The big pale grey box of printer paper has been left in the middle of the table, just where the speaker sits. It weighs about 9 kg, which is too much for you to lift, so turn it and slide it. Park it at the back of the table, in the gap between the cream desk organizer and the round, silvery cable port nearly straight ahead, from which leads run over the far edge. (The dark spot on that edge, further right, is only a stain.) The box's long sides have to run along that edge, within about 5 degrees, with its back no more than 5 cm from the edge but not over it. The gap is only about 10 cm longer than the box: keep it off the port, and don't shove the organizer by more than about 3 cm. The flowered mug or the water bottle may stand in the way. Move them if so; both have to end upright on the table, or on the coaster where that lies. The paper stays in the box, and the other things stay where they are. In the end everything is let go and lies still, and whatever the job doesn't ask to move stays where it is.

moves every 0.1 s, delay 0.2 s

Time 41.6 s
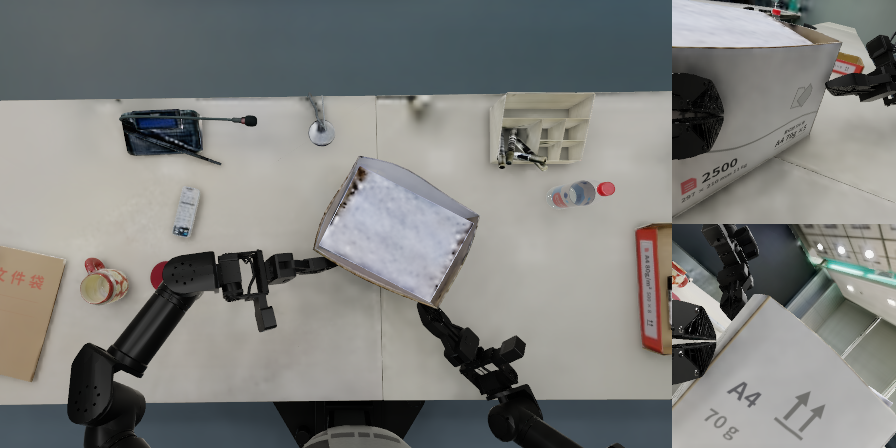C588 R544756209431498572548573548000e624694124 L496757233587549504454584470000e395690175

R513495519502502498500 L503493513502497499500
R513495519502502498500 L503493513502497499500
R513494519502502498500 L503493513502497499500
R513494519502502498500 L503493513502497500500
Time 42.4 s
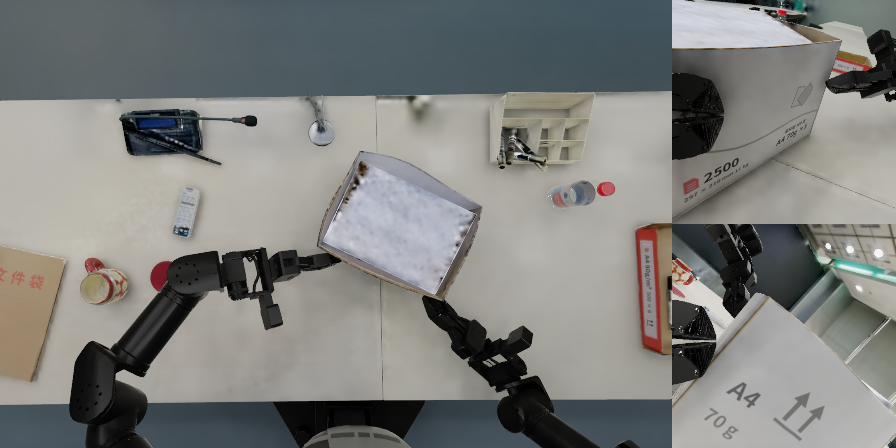C588 R547757213428501570548572549000e626691127 L498757236586550507454584470000e396690175

R513494519503502498500 L503493514502496499500
R513494519502502498500 L503493513501496500500
R512494519 L502493513501497500500
R512494519502502498500 L502493513502497499500
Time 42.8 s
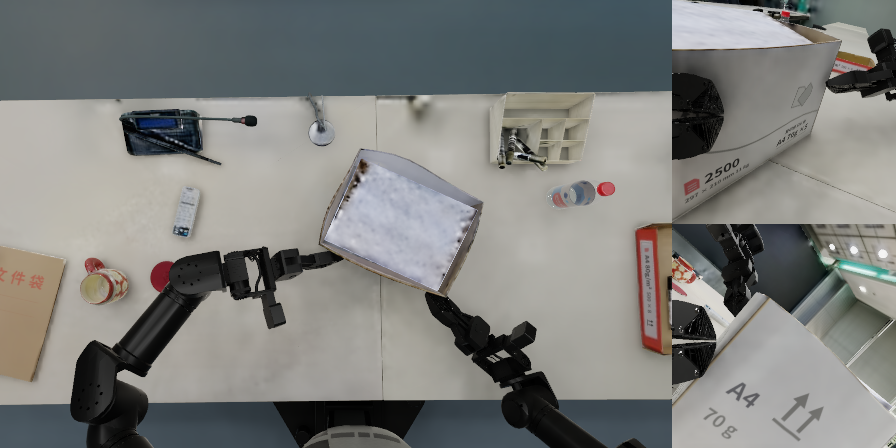C588 R549757215427502569549572550000e626690128 L499757237586550508455584469000e396690175

R512494519502501498500 L502493514502497499500
R513494520502502498500 L502493514502497499500
R513494519503502498500 L501493513502497499500
R512493519503502498500 L501494513502497500500
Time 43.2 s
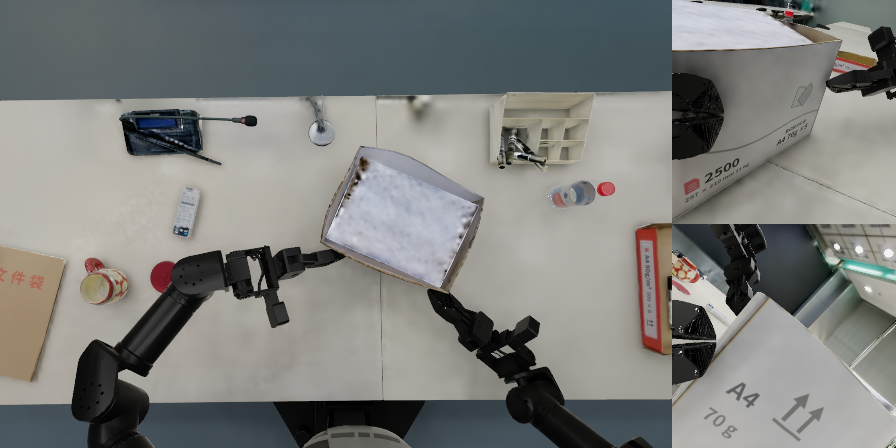C588 R551757217426504567549571550000e627689129 L500756238586550510455583468000e396691176

R512493520502502498500 L501494514502497500500
R513493520502502498500 L501494514502497500500
R513493520502502498500 L501493514502497500500
R500500500500500500500 L500500500500500500500
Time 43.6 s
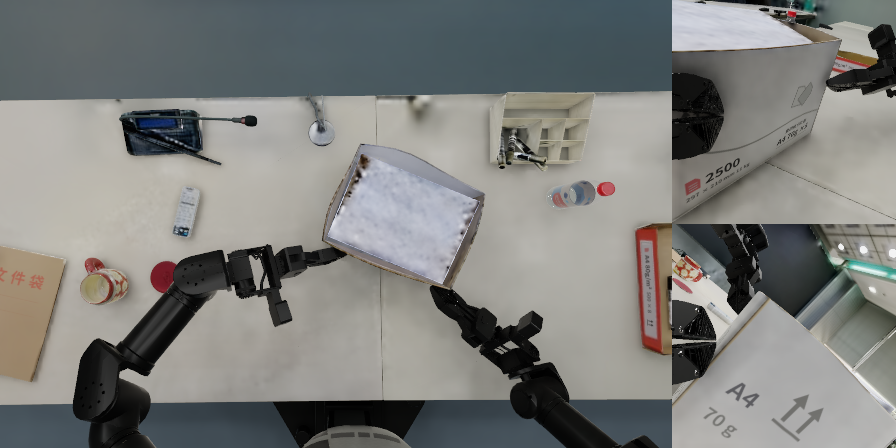C588 R552757219425505566549571551000e627688130 L501756239586551511455583468000e397691176

R500500500500500500500 L500500500
R497500496
R497500496
R498500497
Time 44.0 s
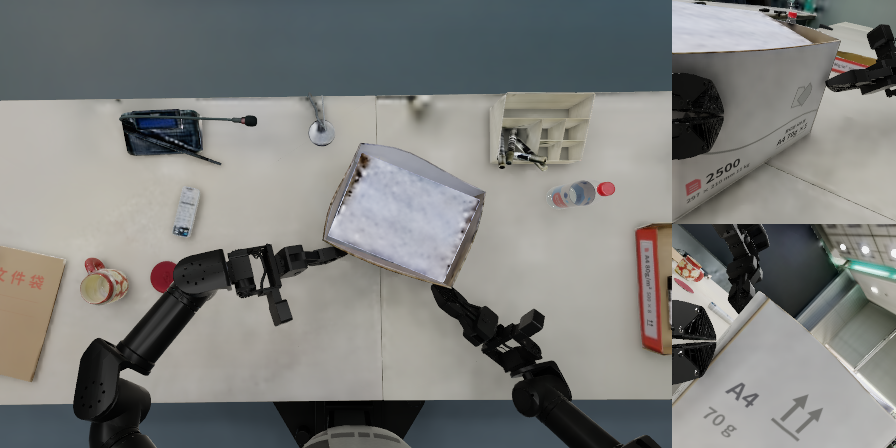C588 R552756219424505565549571551000e628688130 L501756240586550511455583468000e397691176

R499501498
R498501498
R498501498 L496501501495497497500
R498501498 L493501502489494493500
R499501498 L491503502487493491500
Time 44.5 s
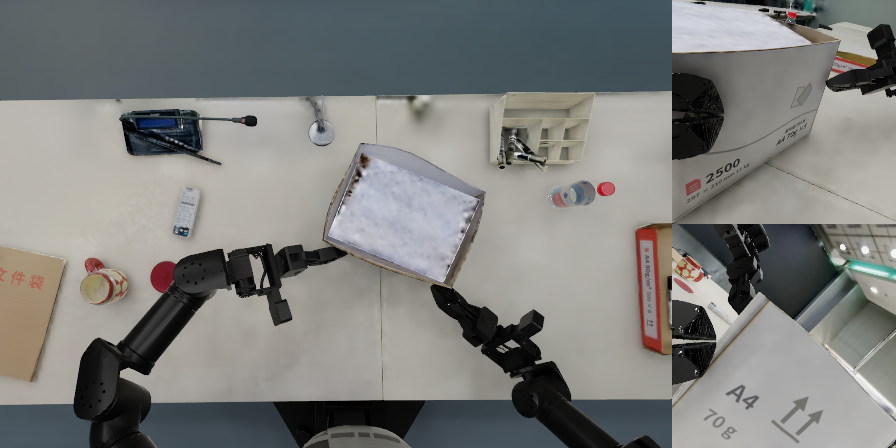C588 R552756219424505565549571551000e628688130 L501756240586550510456583467000e397691176

L490505502487493492500
L490505503487493492500
L490505502487494491500
L490506502487494491500
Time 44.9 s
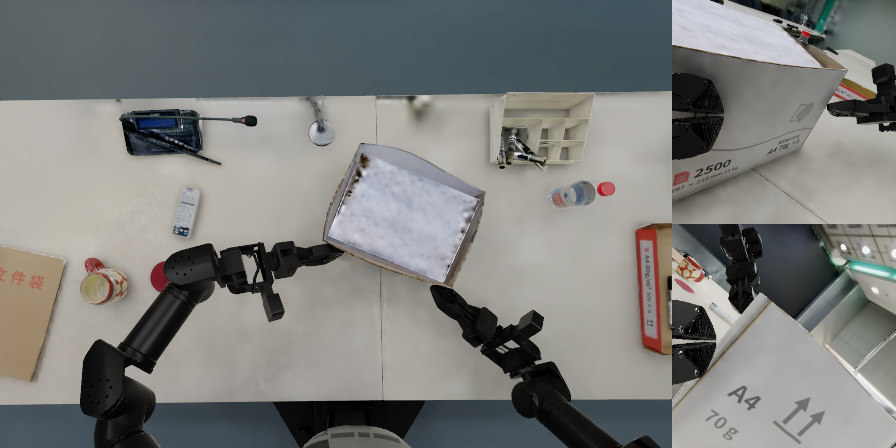C588 R552756219424505565549571551000e628688130 L499755240591541510470580448000e399693176

L490506502486493492500
R501499502 L493504503492496496500
R502498504 L495502504
R504497506 L498498505
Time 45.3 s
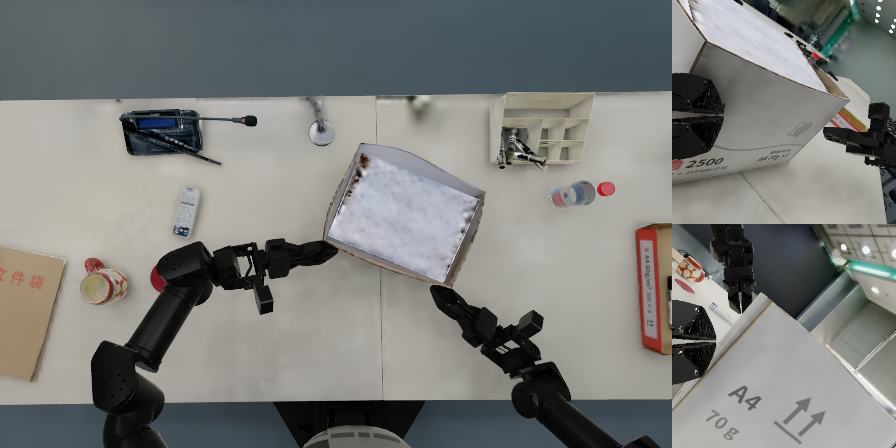C588 R552757218424505565549571551000e628688130 L495757241594532511484571431000e401696176

R504496507 L498497506
R504497507 L498496507
R505497507 L497495508
R506496508 L497494509
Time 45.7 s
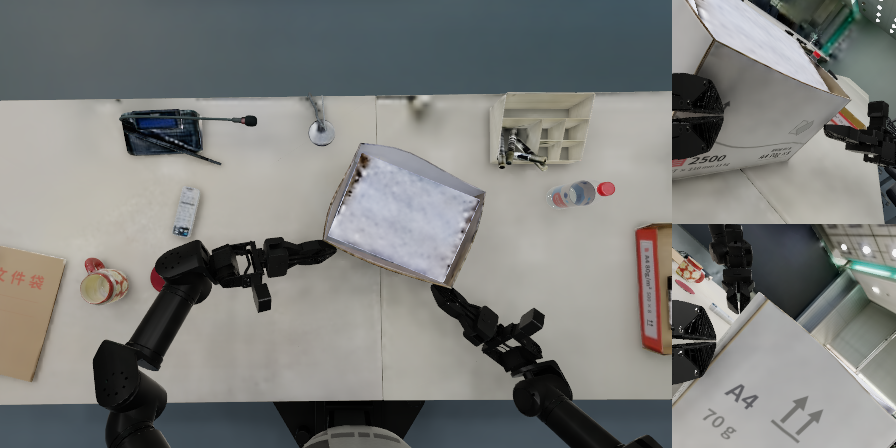C588 R552756219424505565548571551000e628688131 L495757241594532509483570431000e402697176

R506496509 L497493510
R507496510 L497493511
R507495510 L497493512
R508496511 L498493512501497499500
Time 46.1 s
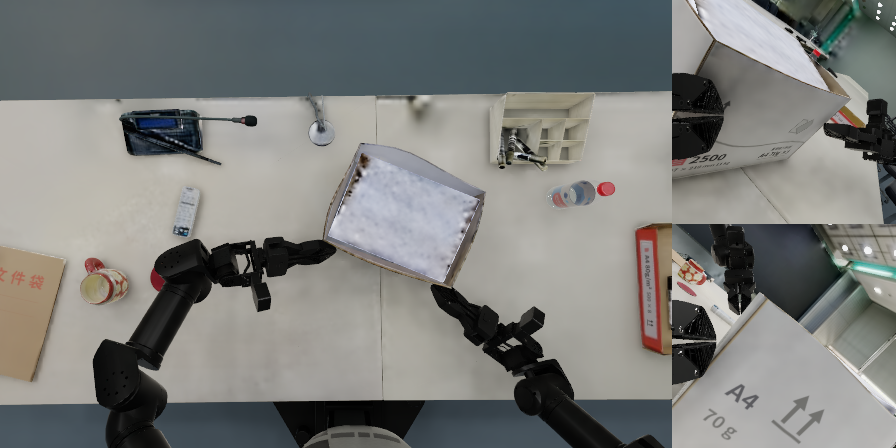C588 R552756219423505564547572551000e628687131 L495757241594533508482570431000e402697177

R508496512 L498493513501497499500
R509495513 L499493513501497499500
R509495515502502498500 L499493514501497499500
R510496516502502498500 L500493514501496499500
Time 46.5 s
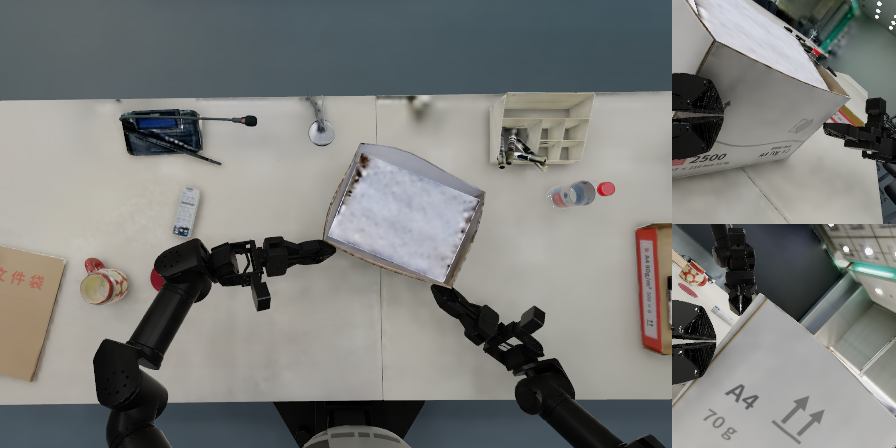C588 R552756219422505563547572551000e628687131 L495757241594533508481570431000e403697177

R512495517502502498500 L501493515501496499500
R513495519502502498500 L502493514501497499500
R514495520502502497500 L502493513501497498500
R514494521503503497500 L503492513502497498500
